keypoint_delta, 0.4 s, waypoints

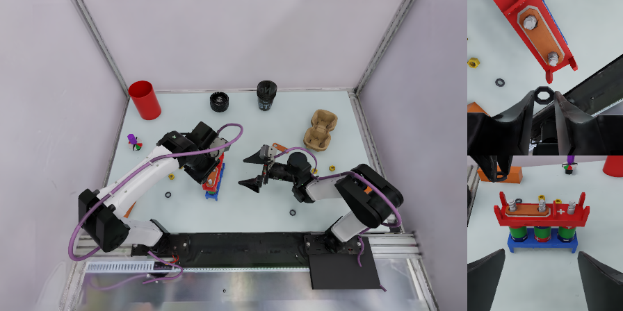R 24 819 415, -98 4 20, 20 0 98, 87. L -123 787 376, 19 96 22, 73 1 -69, 24. Camera 969, -1 86 51, 100 2 0

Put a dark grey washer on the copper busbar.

R500500500499499496501499505 L519512514506497501532498491
